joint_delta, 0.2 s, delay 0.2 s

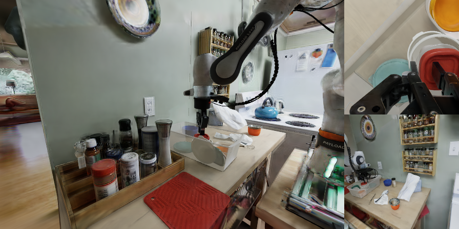R joints 23 6 6 -138 -2 144 -23, 428 240 107, -1 0 -100, -79 62 1, 28. Camera 32 756 326, 75 -63 -20, -64 -76 -1

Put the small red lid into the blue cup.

R500513499504499513501472
